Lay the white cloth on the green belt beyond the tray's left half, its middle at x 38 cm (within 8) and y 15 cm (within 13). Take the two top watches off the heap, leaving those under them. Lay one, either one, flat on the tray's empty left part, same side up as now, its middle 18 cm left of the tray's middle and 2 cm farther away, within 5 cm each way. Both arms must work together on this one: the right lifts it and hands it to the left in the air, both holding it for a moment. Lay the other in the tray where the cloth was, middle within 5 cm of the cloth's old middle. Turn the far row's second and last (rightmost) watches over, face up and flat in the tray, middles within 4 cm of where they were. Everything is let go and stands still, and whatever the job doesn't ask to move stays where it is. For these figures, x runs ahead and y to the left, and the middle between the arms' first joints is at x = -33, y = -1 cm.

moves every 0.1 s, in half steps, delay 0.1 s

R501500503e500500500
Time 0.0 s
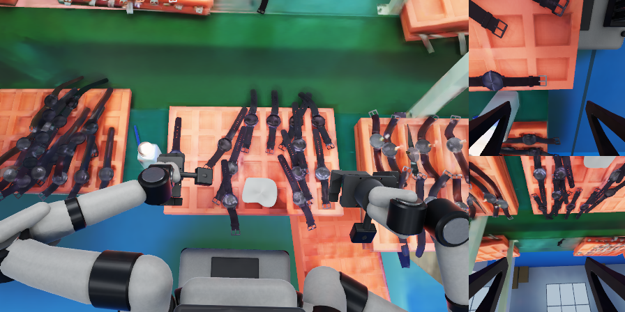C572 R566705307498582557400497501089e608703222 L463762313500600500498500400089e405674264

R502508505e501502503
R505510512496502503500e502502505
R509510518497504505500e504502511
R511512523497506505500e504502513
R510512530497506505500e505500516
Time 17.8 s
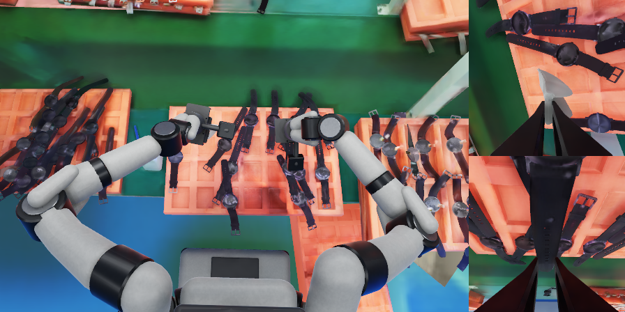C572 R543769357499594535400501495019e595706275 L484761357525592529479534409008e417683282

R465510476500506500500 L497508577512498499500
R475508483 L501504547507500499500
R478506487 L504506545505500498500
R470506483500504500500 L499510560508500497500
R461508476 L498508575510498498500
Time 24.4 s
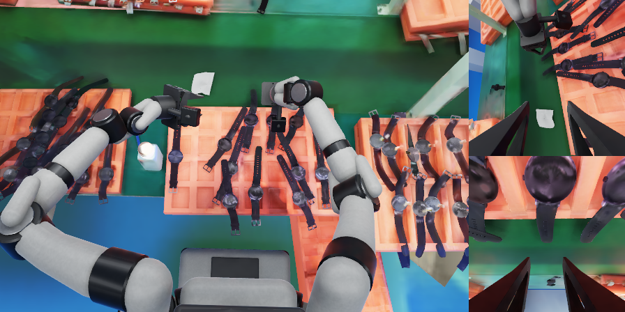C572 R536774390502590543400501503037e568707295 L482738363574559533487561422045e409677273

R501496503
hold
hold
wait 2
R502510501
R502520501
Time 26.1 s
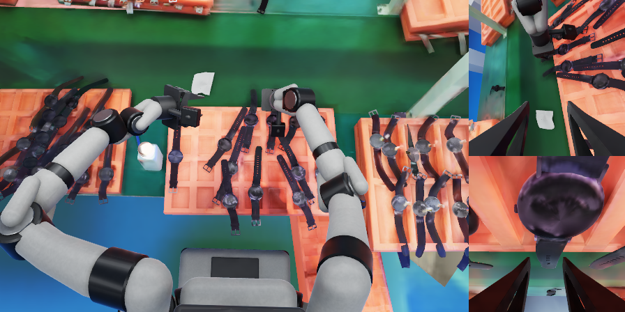C572 R536786391502590543400501503036e561709296 L482738362574559533487561422045e409677273

R498510495500502500488
R502506496500502500488
R502506496500502500488
R504508497498502499488
R504508497498502499489
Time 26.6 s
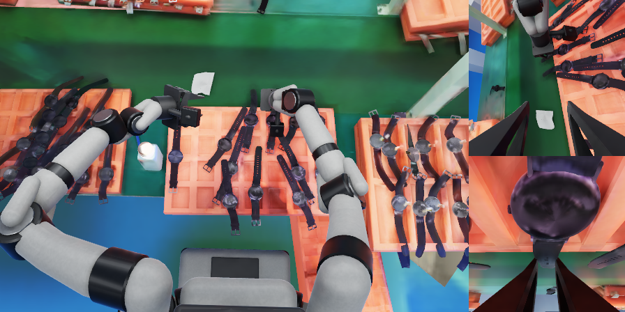C572 R536786391502590544400501503019e562710296 L482738362574559533487561422045e409677273

R499504497500500500490
R502504496500500500494
R501504498499500502494
R504506497497502501494
R498502499500500500504
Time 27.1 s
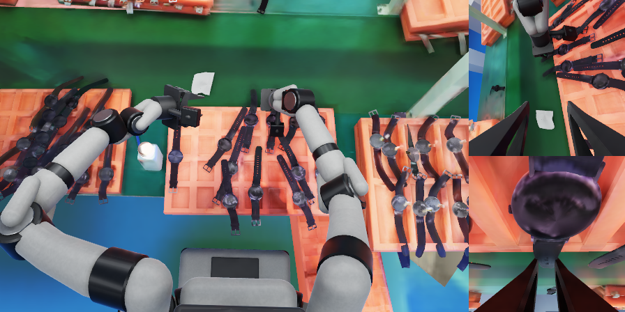C572 R536786391502590544400501503019e562710296 L482738362574559533487561422045e409677273

R502502496
R499496497
R500488500
R499480502
R496460503
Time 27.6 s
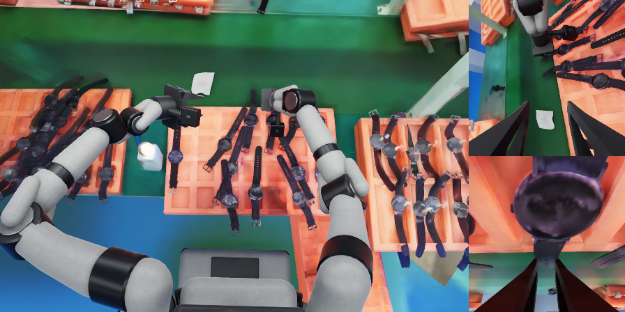C572 R536786391502590544400500505019e563710295 L482738362574559533487561422045e409677273

R496444503
R500430504
R502422505
R501444507
R502472505
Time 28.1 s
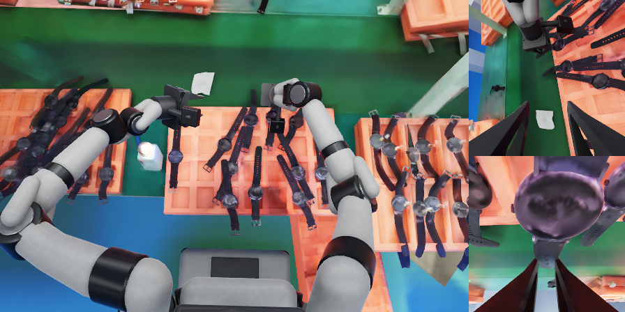C572 R535774390502590544400500504018e567708295 L482738362574559533487561422045e409677273

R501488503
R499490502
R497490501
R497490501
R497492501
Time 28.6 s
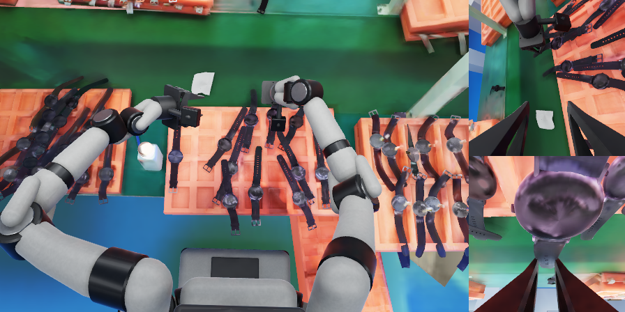C572 R535773390502590544400500504018e568707295 L482738362574559533487561422045e409677273

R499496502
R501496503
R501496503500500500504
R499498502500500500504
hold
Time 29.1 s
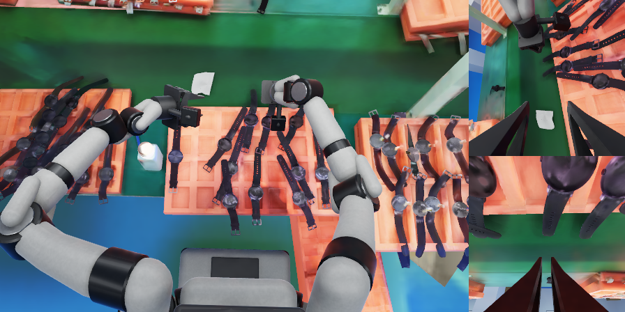C572 R535773391502590544400501503007e568707295 L482738362574559533487561422045e409677273

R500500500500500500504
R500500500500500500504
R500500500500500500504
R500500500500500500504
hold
